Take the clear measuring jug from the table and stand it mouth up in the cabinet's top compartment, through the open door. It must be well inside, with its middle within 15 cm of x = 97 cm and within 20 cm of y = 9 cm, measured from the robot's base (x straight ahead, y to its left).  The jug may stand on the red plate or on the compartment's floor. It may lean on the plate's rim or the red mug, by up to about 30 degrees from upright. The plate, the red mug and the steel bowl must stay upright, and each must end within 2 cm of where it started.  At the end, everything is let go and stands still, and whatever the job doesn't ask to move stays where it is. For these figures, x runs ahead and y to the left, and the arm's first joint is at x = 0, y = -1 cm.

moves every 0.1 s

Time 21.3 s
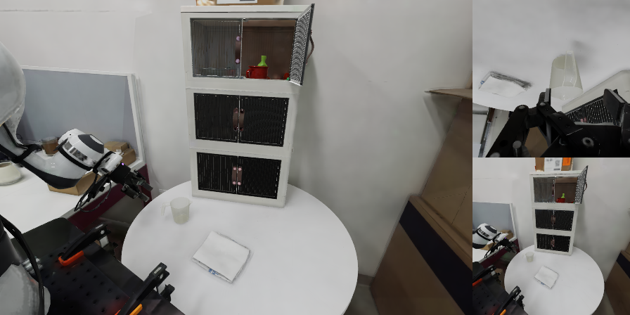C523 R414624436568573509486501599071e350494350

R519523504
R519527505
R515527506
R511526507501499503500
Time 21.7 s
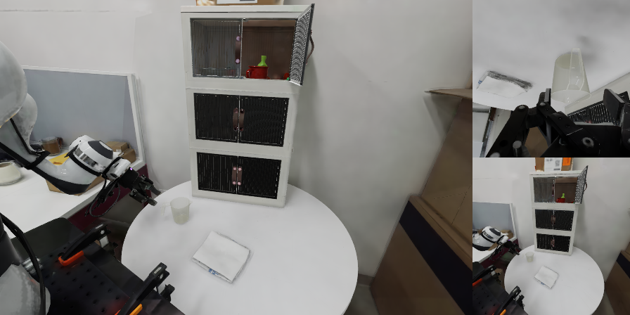C523 R420629436569572507487502599071e352499353

R508523507502499503500
R506521506502499504500
R501516505502499504500
R500514504502499504500
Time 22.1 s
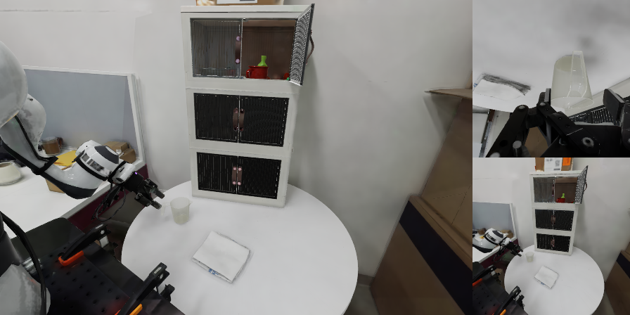C523 R424633437570571507487503599071e354503355

R500513504502499504500
R500513504501500504500
R501514504501500504500
R502515504501500504500
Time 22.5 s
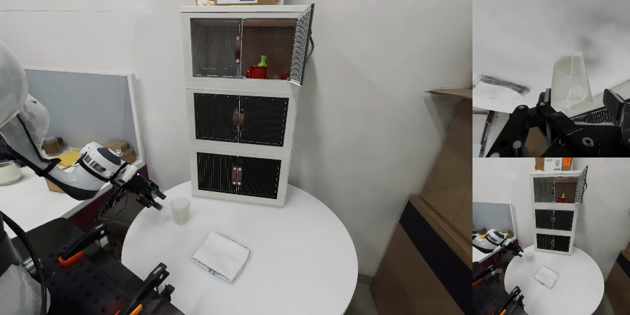C523 R426635437570572507487502599071e355505356

R501513503501500504500
R499511502502499504500
R496509502502499504500
R495507502502499504500
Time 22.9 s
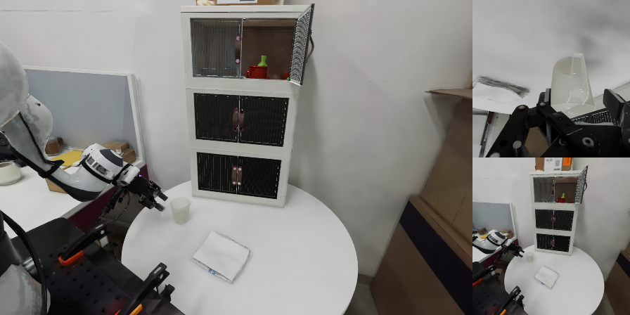C523 R427637438569572507488502599071e356506357

R495506502501499504500
R495506502501499504500
R496506501501500503500
R498504500
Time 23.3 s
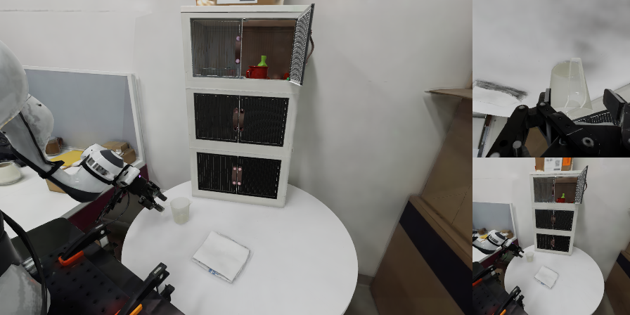C523 R426638438568573508487501599071e357506357

R499502500
hold
hold
hold
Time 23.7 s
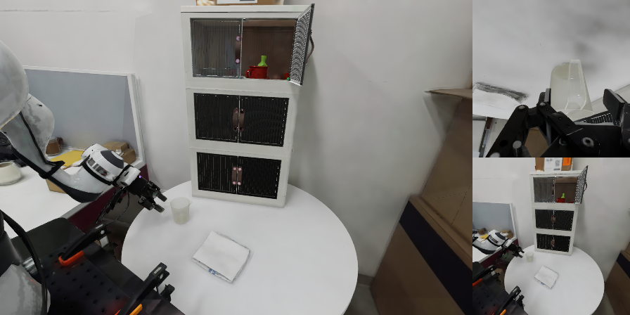C523 R426638438567574508488500599071e357506358

hold
hold
R500499499499499500460
R500499499499499500460
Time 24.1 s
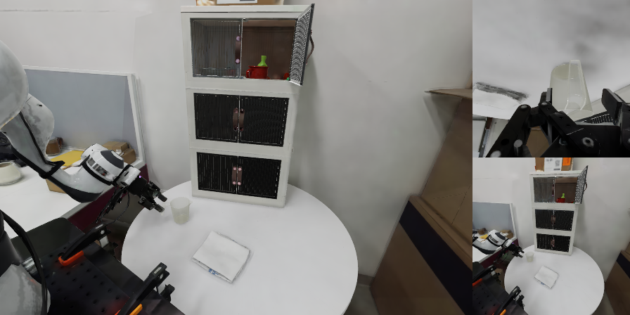C523 R426638438567574508487501599062e357506358

R500499499500499500460
R500499499500500500460
R500499499500500500460
R500499499500500500462
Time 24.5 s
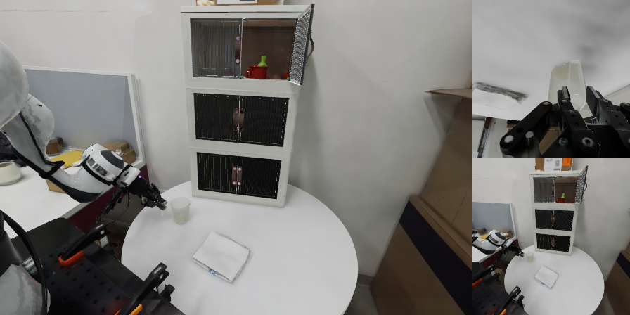C523 R426638438567574508487501599026e357506358

R500499499500500500472
R500499499500500500477
R500499499500500500477
R500499499500500500477
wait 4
R500487499500499501490
R500474499
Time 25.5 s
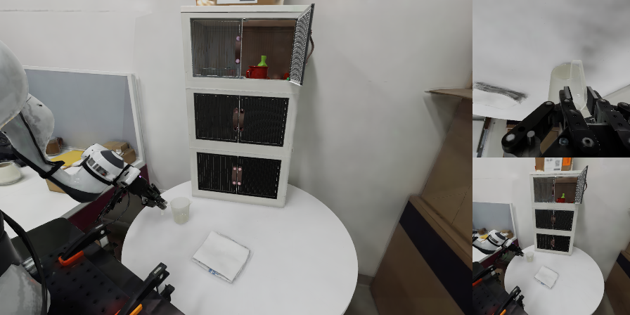C523 R426638438567574509486501599024e357505357

R503454499500496501490
R504437499500495501490
R509425496499493501490
R512420492499493501490
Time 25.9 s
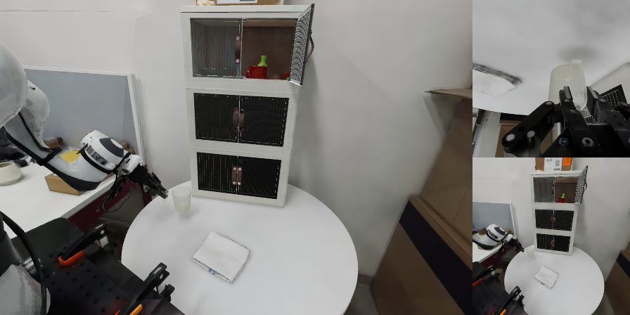C523 R428623440565574513481499598024e356495355

R518419489499492500490
R523421487499490499490
R529424486499489498490
R533428486499489497490
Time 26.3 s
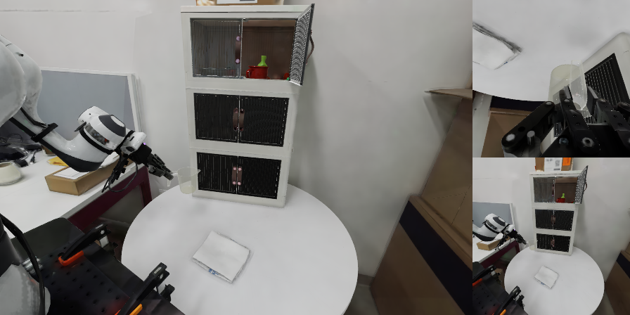C523 R435604440565574519473499596024e356481351

R535430487499488497490
R536432488499488497490
R536432490500488497490
R535433490500488498490
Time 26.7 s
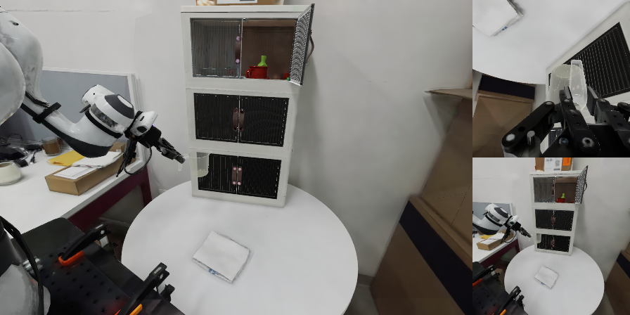C523 R449581437566570528461500592024e359468347

R534433491500487498490
R534433492500487498490
R533434493500487499490
R533434494500487499490
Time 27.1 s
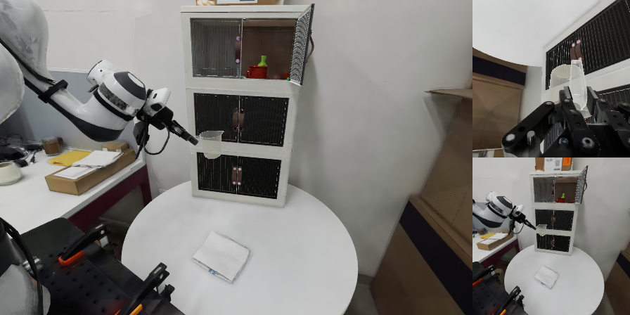C523 R462562435565567536450501587024e364458343

R532434495500487499490
R532434496501487500490
R532434497501487500490
R532435498501487501490
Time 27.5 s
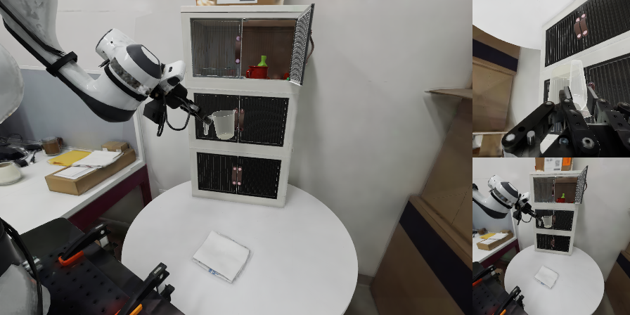C523 R473545433563564543442502582024e372448339

R532435498501486501490
R532435499501486501490
R533435500501486502490
R533435501501486502490
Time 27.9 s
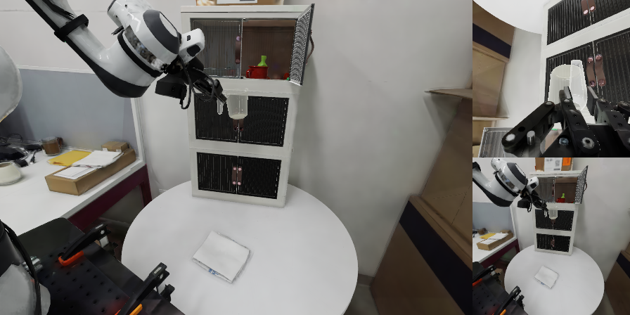C523 R485526430560562550434503575024e386435330

R535435505501486502490
R531442507501488502490
R528458509499490502490
R531459514499490501490
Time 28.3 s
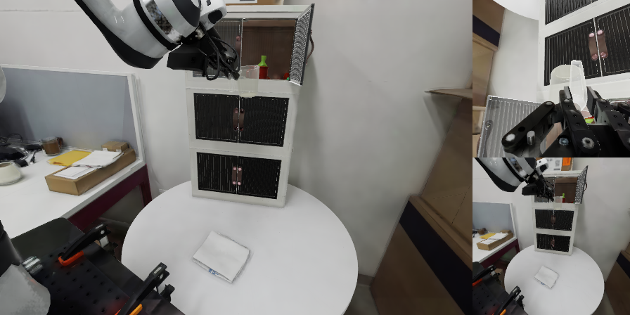C523 R495508429552561559425499566024e405425312

R537451518499489500490
R543439529500489498490e537498487
R537445527500492498490e524500495
R539438535500491498490e521502504
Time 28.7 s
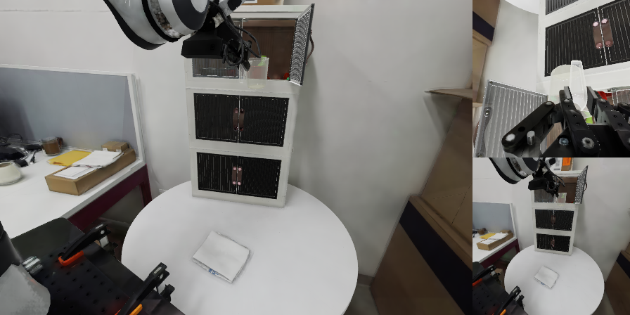C523 R502502431549561562422500562024e414424307

R534442542500491498490
R530446547501492499490
R525454546502494499490
R521462540502496499490
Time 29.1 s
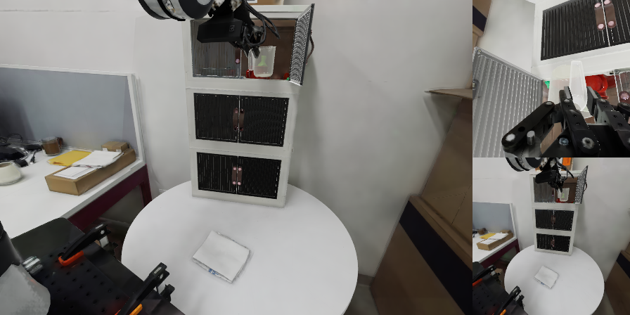C523 R509492439545562564418501557024e419425310

R517468531502498499490
R514468526
R512468522
R511467520
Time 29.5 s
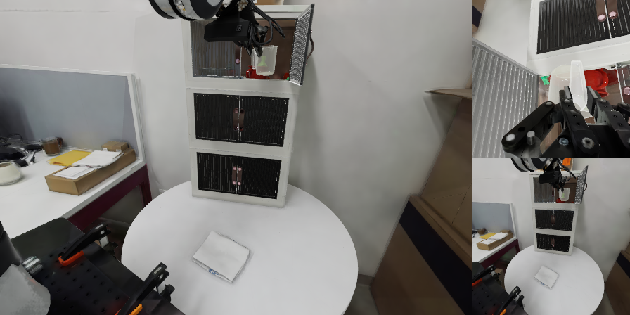C523 R512491446543562566416501554024e424427314

R511467518502500499490
R511467516
R511467516
R510468516e511502500
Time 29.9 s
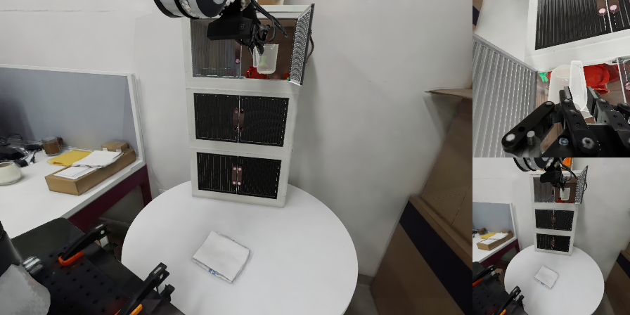C523 R513490449543562566416501554024e426427316

R509469514e510502499
R509470510
R510471506
R509472505
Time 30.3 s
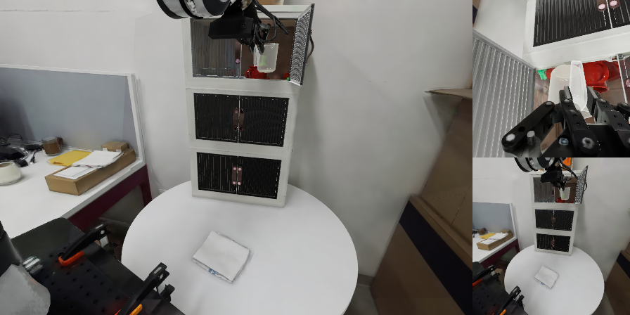C523 R513489451542562566415500553024e428428316

R507472505
R506473505
R506476504
R504483502
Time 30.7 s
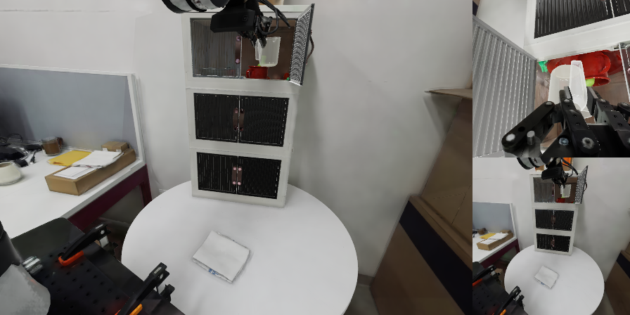C523 R515483453543561567416500554024e428428316

R501491500
R499498499
R498501498
R498502498
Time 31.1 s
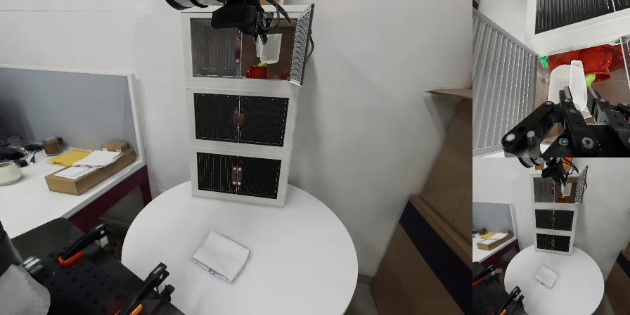C523 R515481453544560567416500555024e429428316

R499502498
R499502498
R499502498
R499502498
R499501498
R499500498
hold
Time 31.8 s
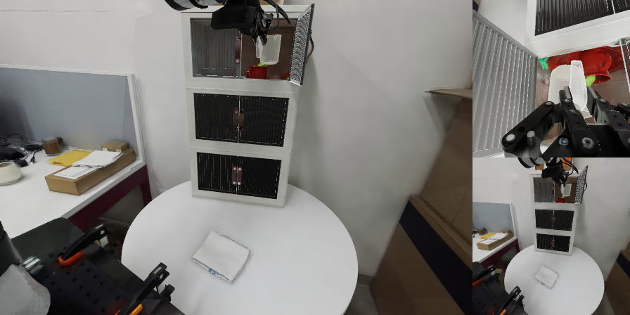C523 R515482453543561566416500554024e428428316

hold
hold
hold
hold
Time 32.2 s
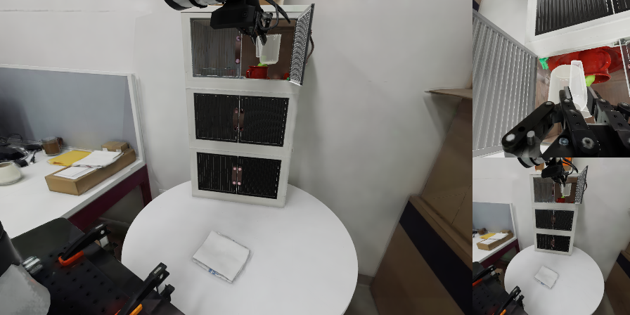C523 R515482453544561566416501554024e428428316

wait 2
R507500512
R513500523
R521501536502501499490
R528504547502502500490
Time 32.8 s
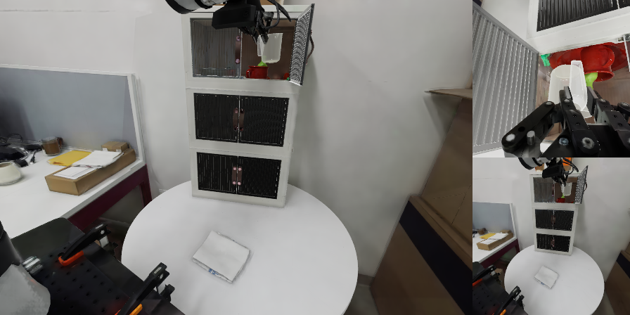C523 R517481455546560566417502556024e431429317

R525507544e548524526
R528512548502502502490e551529529
R531513549503503502490
R528509541503503502490
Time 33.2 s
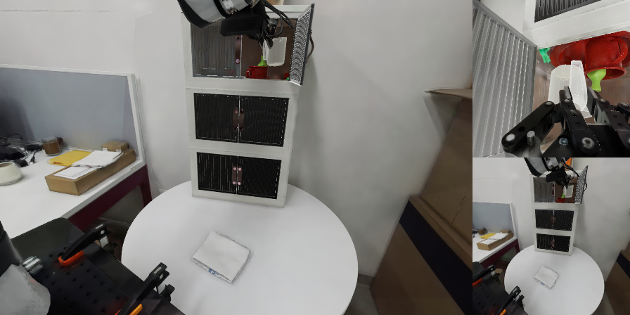C523 R522483464547559565418502557024e440433322

R527513542504502503490
R525517544504502503490e543537528
R523523544504501504490e546541527
R523526543505500506490
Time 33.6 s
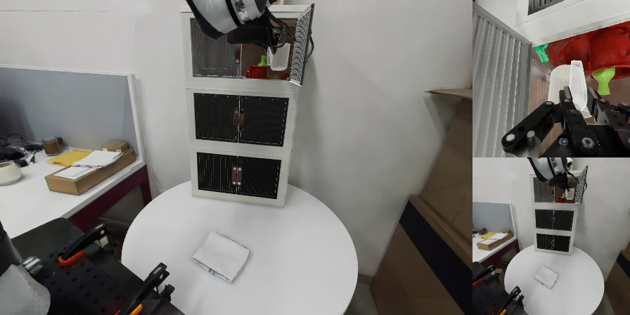C523 R527488472548558566419499559024e449440328

R522527539506498508490
R520526534505497509490
R515519527504497506490
R511516523503496506490
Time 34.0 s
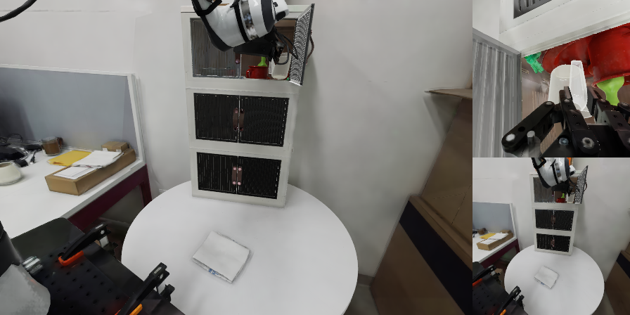C523 R532496480542559569419490558024e459449333

R508514520503496506490
R505512517502496505490
R505512515502496505490
R504512514502496505490e519523504
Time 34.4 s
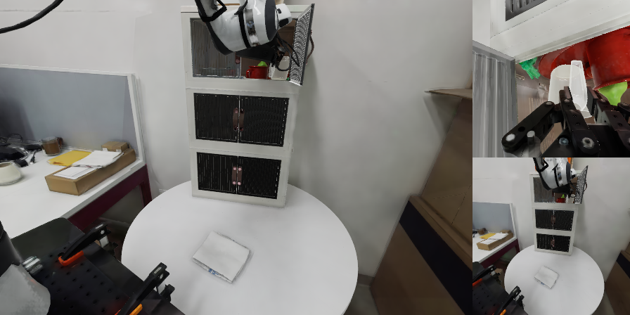C523 R532499483538559571418486555024e463454334

R503512513502496505490
R504512512502496505490
R505512512502496505490
R504512512501497504490
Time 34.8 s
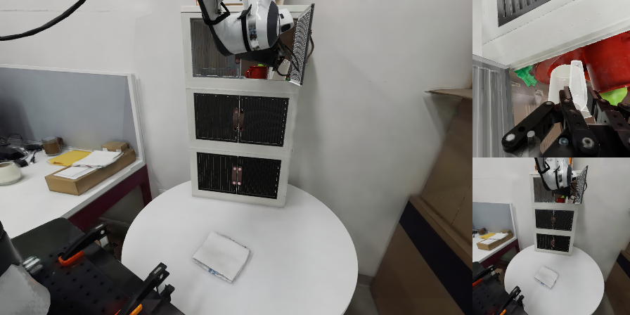C523 R532501484534560573417482553024e466457333

R504509511501497503490
R503506509501498502490
R503504508
R503503507
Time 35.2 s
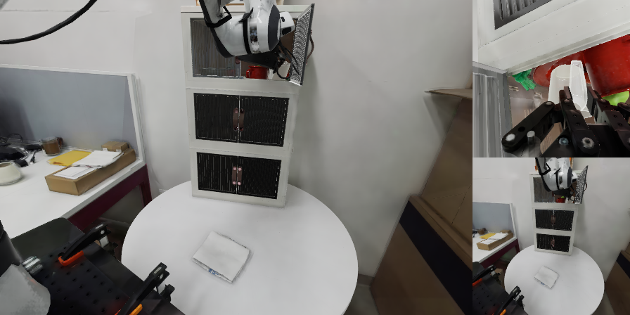C523 R532503485532560574417481552024e467459334

R503503506
R503503506
R503503506
R502503504
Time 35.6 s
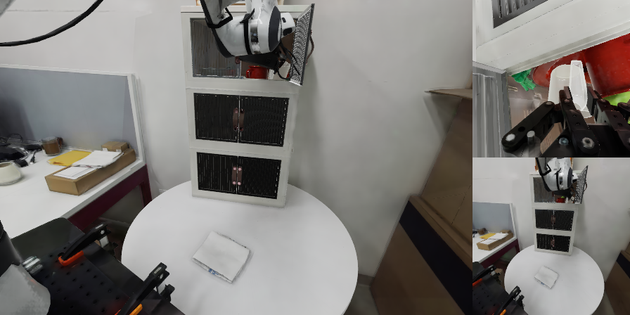C523 R533503486531560574417480551024e468460334

R501502503
R500500502
hold
hold
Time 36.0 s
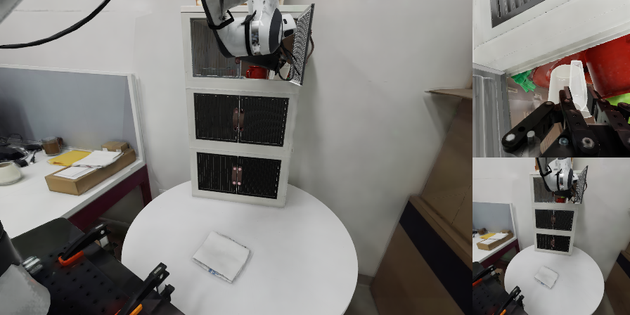C523 R534503487530559574416479551024e469461335

hold
hold
hold
hold
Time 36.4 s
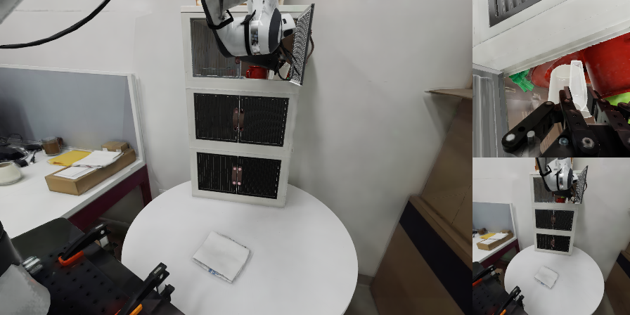C523 R533503487530559575416479551024e469461335

hold
hold
R500500498499500500514
R500500498499500500511
R500500499500500500511
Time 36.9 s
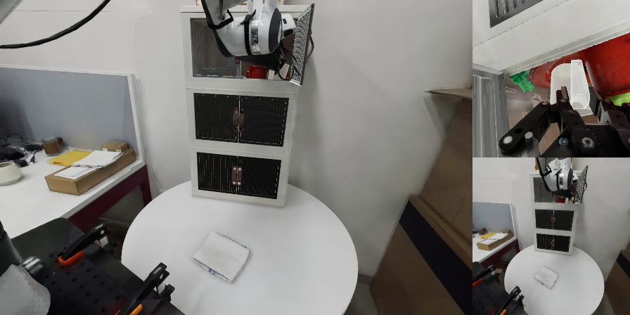C523 R533503487530560574416479551033e469461335

hold
hold
hold
hold
